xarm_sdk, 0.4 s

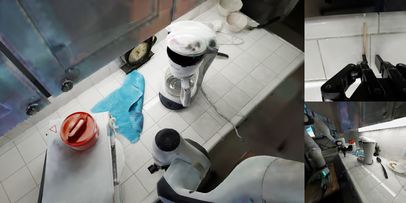R 370 103 23, -1 2 -100, 12 99 1, 24. Camera 276 236 907, 34 -31 -89, -68 -73 -1
arm.set_servo_cartesian([369.7, 103.2, 22.9, 179.2, -0.5, 173.3])
arm.set_gripper_position(232)

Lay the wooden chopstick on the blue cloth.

arm.set_servo_cartesian([370.1, 91.4, 11.6, 179.7, -0.2, 175.1])
arm.set_gripper_position(236)
